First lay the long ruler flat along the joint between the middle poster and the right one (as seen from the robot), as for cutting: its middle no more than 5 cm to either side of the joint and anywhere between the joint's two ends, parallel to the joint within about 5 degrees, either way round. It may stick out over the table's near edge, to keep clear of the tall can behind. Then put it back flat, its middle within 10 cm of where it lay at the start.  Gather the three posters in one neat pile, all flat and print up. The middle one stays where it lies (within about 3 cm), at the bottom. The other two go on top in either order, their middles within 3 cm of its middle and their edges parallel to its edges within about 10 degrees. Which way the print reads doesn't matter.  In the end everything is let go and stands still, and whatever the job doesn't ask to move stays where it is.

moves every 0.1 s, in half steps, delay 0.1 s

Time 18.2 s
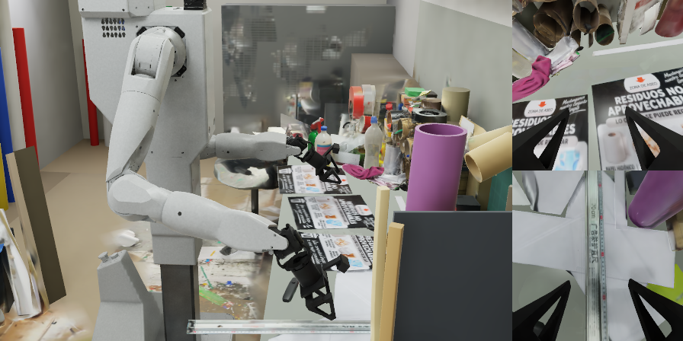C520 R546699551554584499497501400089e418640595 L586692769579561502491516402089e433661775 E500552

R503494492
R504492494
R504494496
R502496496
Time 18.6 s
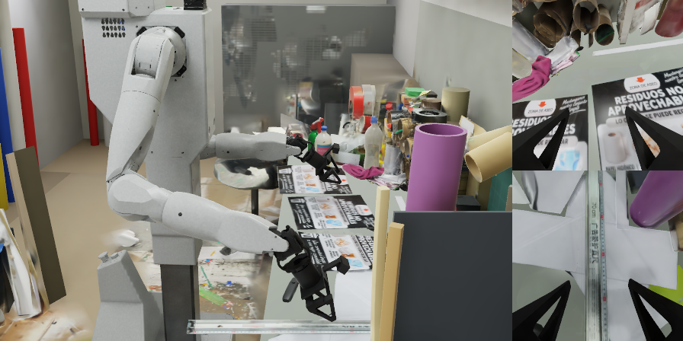C520 R546699551554584499497501400089e418640595 L586692769579561502491516402089e433661775 E500552

R502496496
R502496498
R502496498
R502496498
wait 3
R503522510500498500477
R505540516500496500477
R506546520500496500489
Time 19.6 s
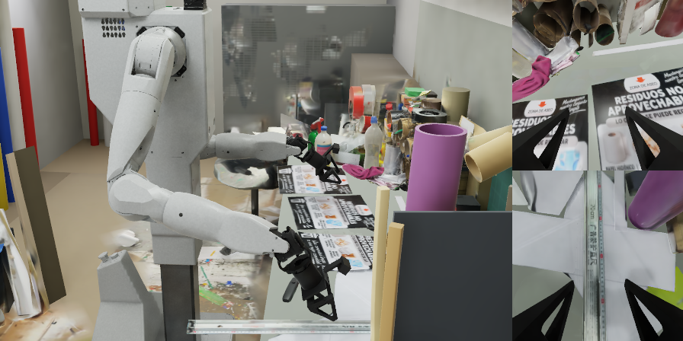C520 R547700550555583499498500400071e418640595 L586692769579561502491516402089e433661775 E500552

R503528516
R501522508
R500524504
R500524502
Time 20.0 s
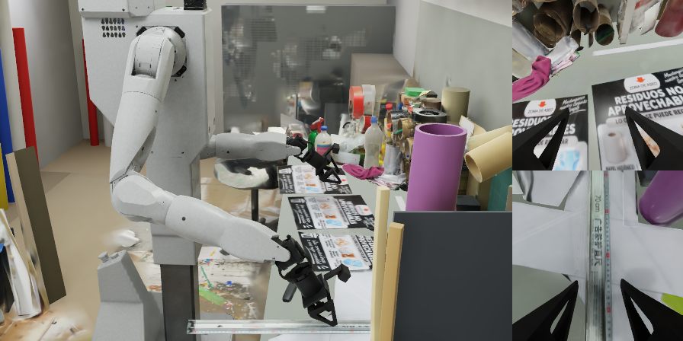C520 R548707552555583500499500400065e420641596 L586692769579561502491516402089e433661775 E500552

R500522506e504496498
R501518508e502494496
R498516504
R500510498
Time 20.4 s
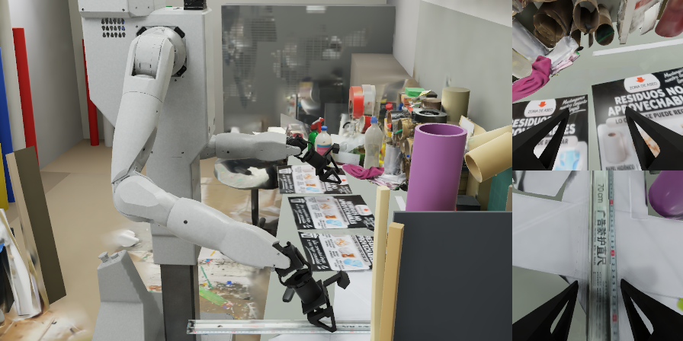C520 R547712554555584500500500400065e421642597 L586692769579561502491516402089e433661775 E500552

R502510498
R502506502
R500504504
hold
